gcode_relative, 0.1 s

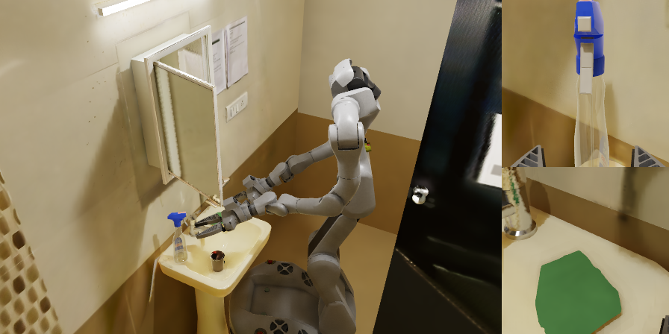R 474 -123 40, 76 21 -62, 27 -96 0, 118. L 561 179 164, 90 29 -33, 31 -95 -1, 66. Camera 142 1563 1474, 11 -82 -56, -99 -14 0

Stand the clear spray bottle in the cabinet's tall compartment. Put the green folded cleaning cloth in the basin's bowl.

T1 G91 G1 X0.0 Y1.1 Z-2.1 A-0.4 B0.7 C0.0 S120.0
T2 G91 G1 X2.1 Y-0.4 Z3.4 A0.1 B-0.3 C0.2 S65.3
